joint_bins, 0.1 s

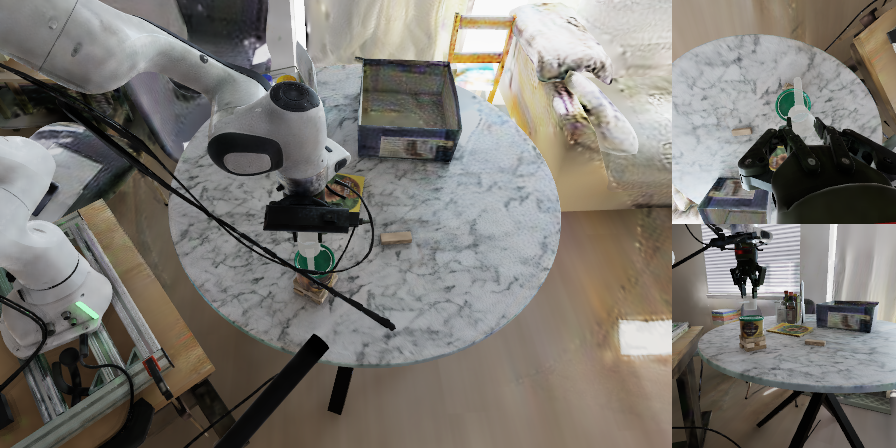R joints -46 0 13 -134 1 136 -84, 425 -277 186, 1 -1 -100, -75 66 -1, 45. Camera 131 -729 942, 38 47 -80, 78 -63 0

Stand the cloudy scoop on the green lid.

128 130 128 129 127 129 128 92
